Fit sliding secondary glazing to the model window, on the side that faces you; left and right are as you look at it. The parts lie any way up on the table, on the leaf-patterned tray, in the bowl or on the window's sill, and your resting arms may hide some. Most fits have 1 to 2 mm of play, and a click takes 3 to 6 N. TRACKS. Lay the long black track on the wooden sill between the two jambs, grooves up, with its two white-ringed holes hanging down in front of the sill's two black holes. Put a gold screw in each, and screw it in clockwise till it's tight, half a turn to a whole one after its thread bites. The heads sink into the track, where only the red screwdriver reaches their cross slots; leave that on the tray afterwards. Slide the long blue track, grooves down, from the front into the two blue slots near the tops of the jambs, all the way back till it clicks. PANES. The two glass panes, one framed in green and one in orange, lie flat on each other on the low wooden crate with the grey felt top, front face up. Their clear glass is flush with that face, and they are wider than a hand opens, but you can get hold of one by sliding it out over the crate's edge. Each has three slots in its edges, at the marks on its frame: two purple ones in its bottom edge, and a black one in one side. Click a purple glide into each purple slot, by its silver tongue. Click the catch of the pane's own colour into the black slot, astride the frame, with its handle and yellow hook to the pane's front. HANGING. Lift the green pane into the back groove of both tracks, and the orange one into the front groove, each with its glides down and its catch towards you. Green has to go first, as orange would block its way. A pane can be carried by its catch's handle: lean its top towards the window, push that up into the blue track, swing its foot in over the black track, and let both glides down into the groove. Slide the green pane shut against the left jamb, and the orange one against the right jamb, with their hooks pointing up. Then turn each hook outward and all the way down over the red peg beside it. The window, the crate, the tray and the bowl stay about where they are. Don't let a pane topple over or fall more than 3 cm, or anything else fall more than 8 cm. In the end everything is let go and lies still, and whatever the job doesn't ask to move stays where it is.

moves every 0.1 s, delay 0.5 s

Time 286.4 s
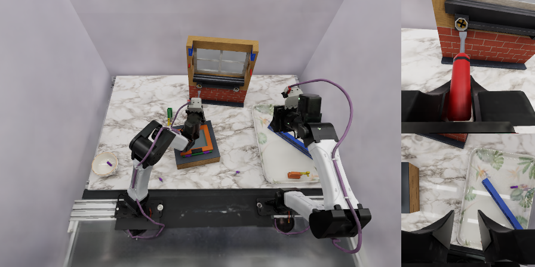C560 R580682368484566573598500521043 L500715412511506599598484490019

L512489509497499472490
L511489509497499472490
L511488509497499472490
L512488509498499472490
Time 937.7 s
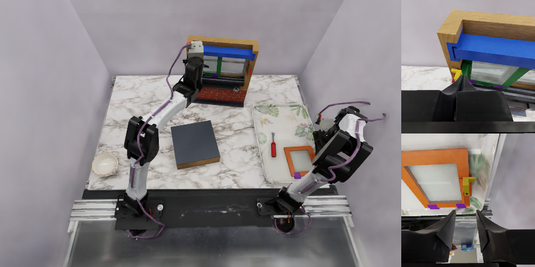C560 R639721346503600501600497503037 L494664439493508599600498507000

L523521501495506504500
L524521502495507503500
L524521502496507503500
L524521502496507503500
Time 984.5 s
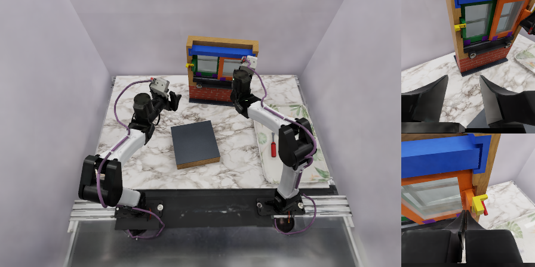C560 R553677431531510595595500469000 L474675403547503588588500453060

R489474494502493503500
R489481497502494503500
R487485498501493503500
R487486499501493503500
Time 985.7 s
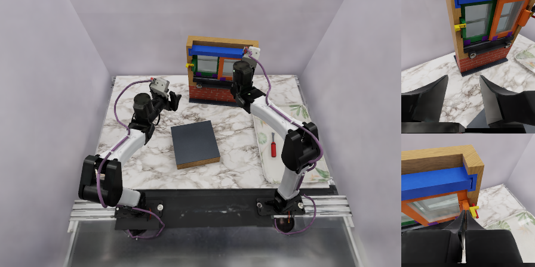C560 R554664428534510594594498466000 L474675403547503588588500453060

R498504501
R498504501
R499504501
R499504501
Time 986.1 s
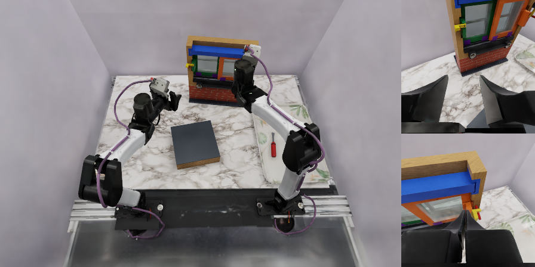C560 R552662428530510595595500470000 L474675403547503588588500453060

R499504501
R499504501
R499504501
R500504501
R500504501
R501504501
R501504501
R501504501
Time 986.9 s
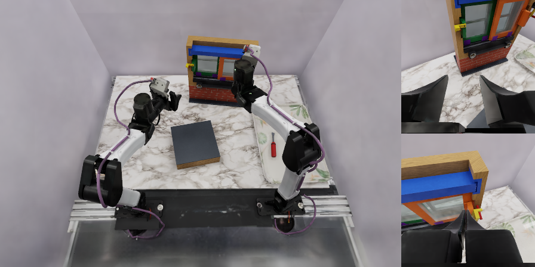C560 R551662428529510595596501470000 L474675403547503588588500453060

R501504501
R501504501
R501504500
R501503500
hold
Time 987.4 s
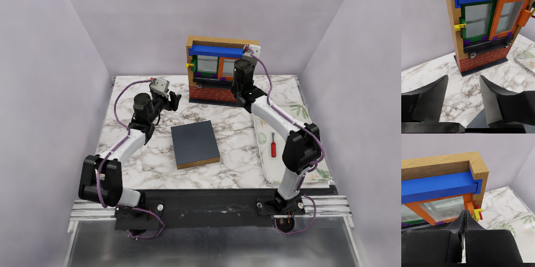C560 R551662428529509595596501471000 L474675403547503588588500453060

hold
hold
hold
hold
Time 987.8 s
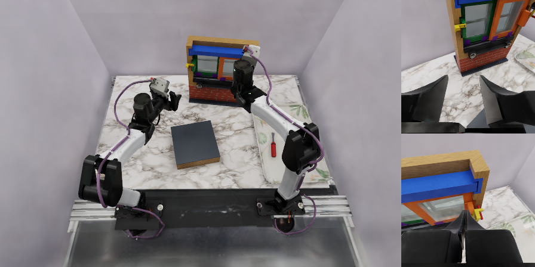C560 R551662428530510595595501470000 L474675403547503588588500453060

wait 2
R503501500
R505502499
R506502499
R507499499
R507495499
R508493499
R510491498
R511489498502499502500
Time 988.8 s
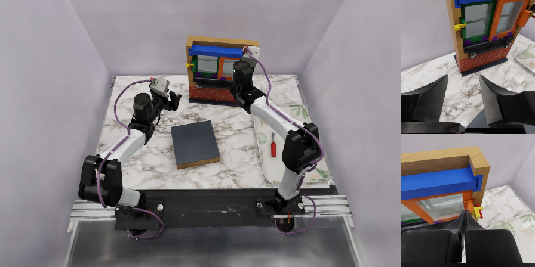C560 R551664428530511595595500470000 L474675403547503588588500453060

R509486497503498502500
R511485497503498502500
R514484496503499502500
R514482495504500502500
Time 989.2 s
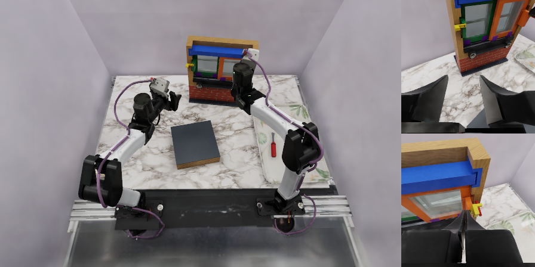C560 R552667428530512595595498470000 L474675403547503588588500453060

R516481494504501502500
R518482494504501502500
R518482494504502501500
R519483494504502501500
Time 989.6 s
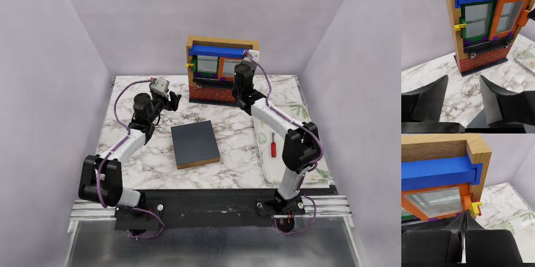C560 R553670428529513595596498471000 L474675403547503588588500453060

R520485494503503501500
R521487494503503501500
R522488494503504500500
R522489494502504500500
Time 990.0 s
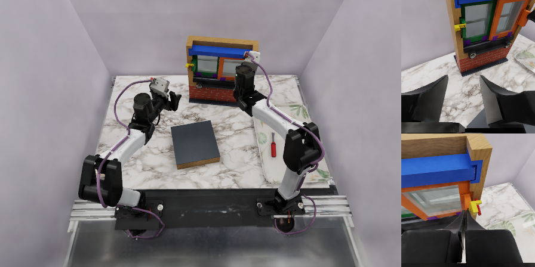C560 R553670428527513596596499473000 L474675403547503588588500453060

R522489495502505500500
R523489495502505500500
R523490494502505500500
R523489494502505500500
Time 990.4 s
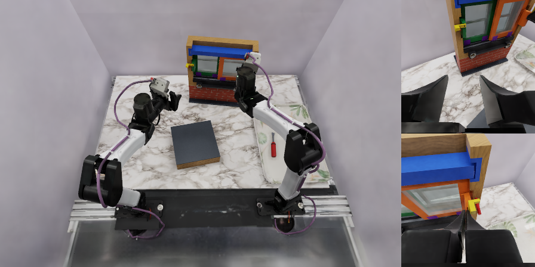C560 R553671428525512596597500475000 L474675403547503588588500453060

R523487495501506500500
R517482495503504500500
R508479494503502501500
R507480494503501501500
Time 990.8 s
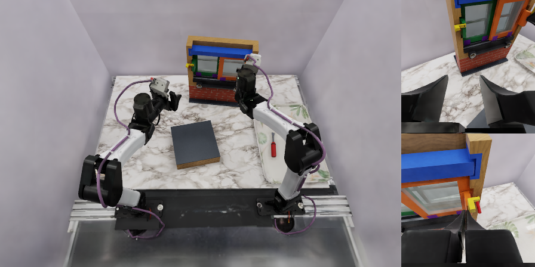C560 R553672428524511596597501476000 L474675403547503588588500453060

R507479494503501501500
R507480494503501500500
R506484496
R506490498
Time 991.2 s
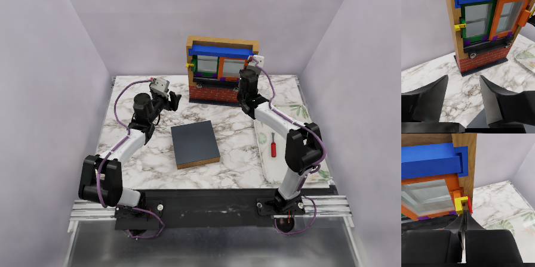C560 R558674428528513595596500472000 L474675403547503588588500453060

R506497499
R506498500
R506498500
R506499500
R505499500
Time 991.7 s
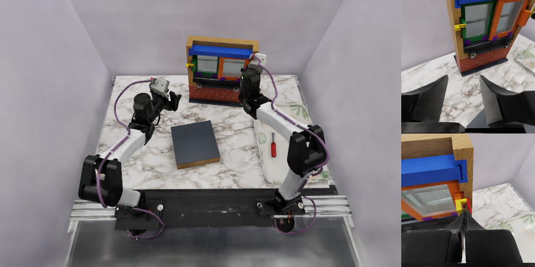C560 R558670426526510596596501473000 L474675403547503588588500453060

R505499500
R500499499
R495500498
R494500493
R493500489
R492501484
R488503481
R477504486499495502500
R464504492498493502500
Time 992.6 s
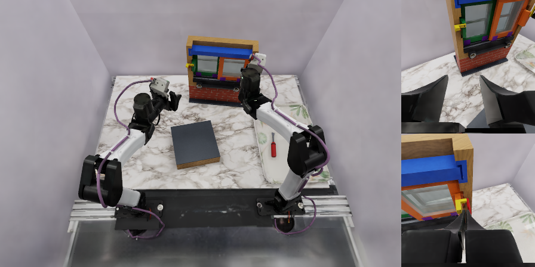C560 R558670426527510596596501473000 L474675403547503588588500453060

R458504503498492502500
R459502510498492502500
R464504514498492502500
R471516517496493501500
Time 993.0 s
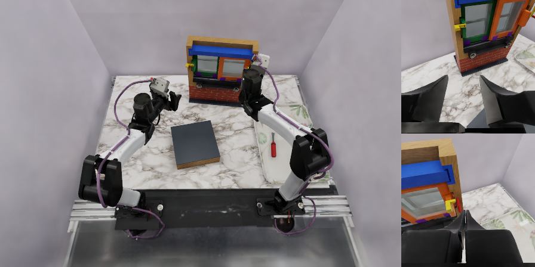C560 R562666421536508593593500464000 L474675403547503588588500453060

R474526518494492500500
R475527519494492500500
R477524519494492500500
R476522519495491501500
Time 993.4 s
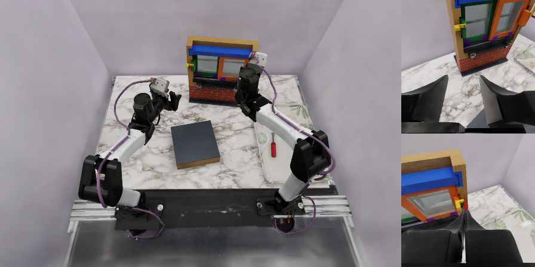C560 R557660420536505593593502464000 L474675403547503588588500453060

R478522519496491501500
R479524520496491501500
R478525518495491501500
R476524516496490501500
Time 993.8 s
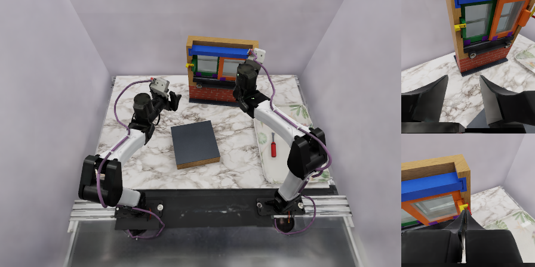C560 R556659422536506593593501464000 L474675403547503588588500453060

R475523513496490501500
R475523512496490501500
R475523512496490501500
R475523512496490501500
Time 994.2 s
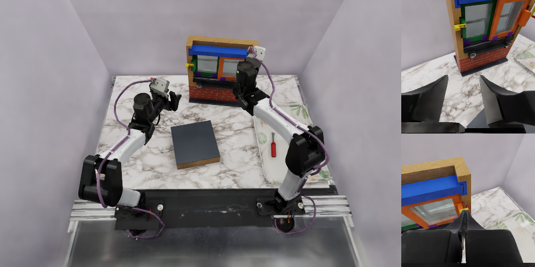C560 R556659424538506593593501462000 L474675403547503588588500453060

R477522510496491501500
R481518507497492501500
R486517505496494500500
R490517503496495499500
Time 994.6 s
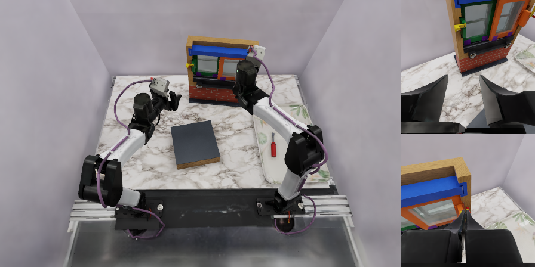C560 R556659425537506593593501462000 L474675403547503588588500453060

R491517502495496499500
R493517501495497498500
R495515500496498498500
R500501497
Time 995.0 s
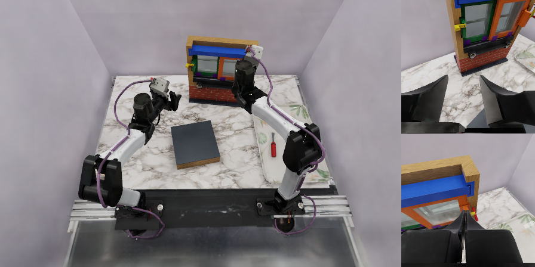C560 R554661427534506594594503466000 L474675403547503588588500453060

R503486495504502501500
R504480496505502502500
R505480497505502502500
R505480497505502502500
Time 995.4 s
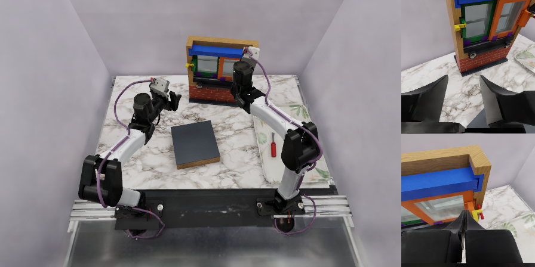C560 R551667429529511595596500471000 L474675403547503588588500453060

R505481497505502502500
R505482497505502502500
R504485498504502502500
R502492500
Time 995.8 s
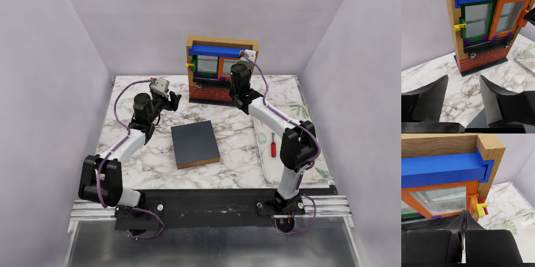C560 R550670429528514595596497472000 L474675403547503588588500453060

hold
R499503502
R499503502
R499503502
R499503502
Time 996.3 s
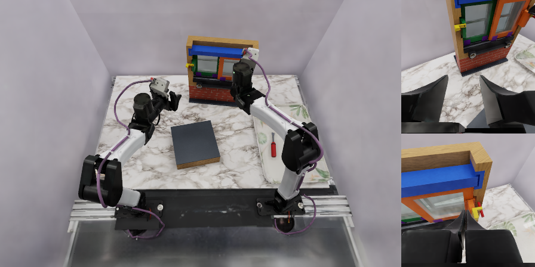C560 R551665428530510595595501470000 L474675403547503588588500453060

R499503502
R499503502
R499504501
R499505501
R499506501
R499506501
R502506501
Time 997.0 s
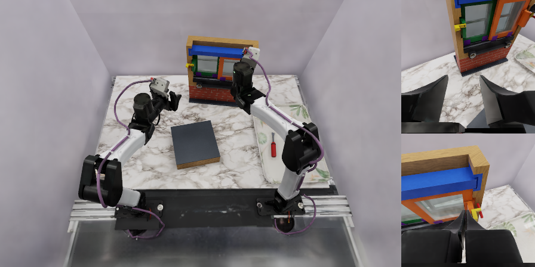C560 R551664428530509595595501470000 L474675403547503588588500453060

R505505500
R505505500
R507505499
R508505499
R509505498
R511505498
R512505496
R511502496
R512500495
R514495494
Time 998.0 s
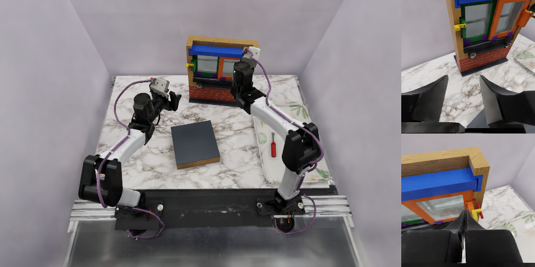C560 R551664428530509595595502470000 L474675403547503588588500453060

R514495494
R514495494
R514494494
R514494494
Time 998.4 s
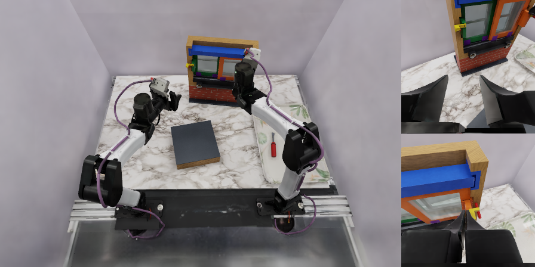C560 R553666429529511595596500470000 L474675403547503588588500453060

R514494494
R514494494
R513494495
R512495497
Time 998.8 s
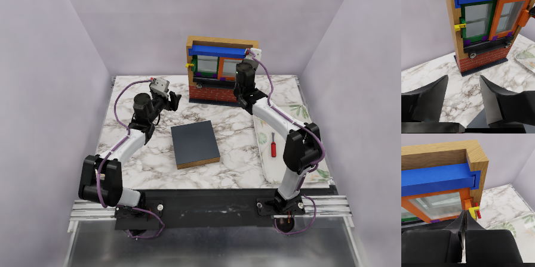C560 R553667428527511596596501472000 L474675403547503588588500453060

R506498498
R498503499
R493505500
R493503500
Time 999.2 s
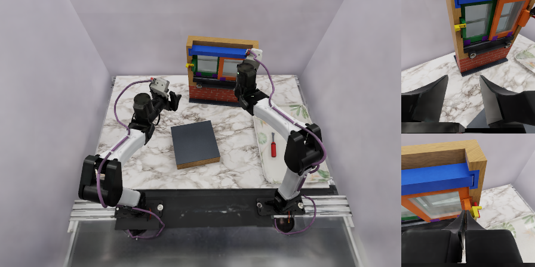C560 R554666428527511596596501473000 L474675403547503588588500453060

R494503501
R495503501
R496502501
R496502501
